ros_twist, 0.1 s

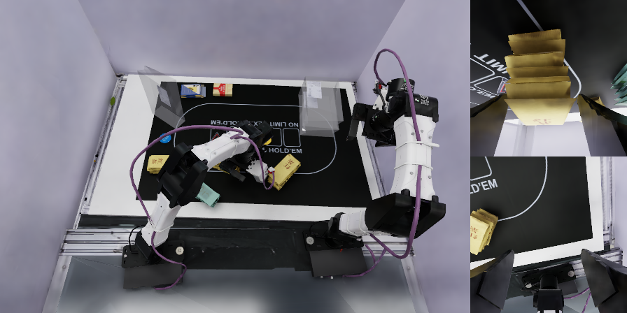R 254 -389 252, 39 -12 -91, -31 -95 -1, 86. L 307 30 73, 14 14 -98, -81 58 -3, 86. Camera -147 67 933, 48 -6 -88, -8 -100 2

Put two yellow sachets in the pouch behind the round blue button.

right_twist: {linear: {x: 0.000, y: 0.000, z: 0.000}, angular: {x: 0.00, y: 0.00, z: 0.00}}
right_gripper: {position: 0.086}
left_twist: {linear: {x: 0.000, y: 0.000, z: 0.000}, angular: {x: 0.00, y: 0.00, z: 0.00}}
left_gripper: {position: 0.086}
